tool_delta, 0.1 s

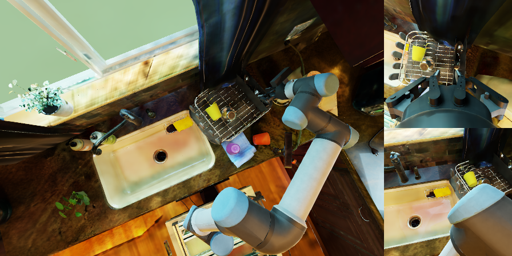R 354 761 277, -26 94 24, 73 3 68, 42. Camera 1032, 0 99 14, 100 0 0

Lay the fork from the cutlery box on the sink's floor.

R502539527500503490501
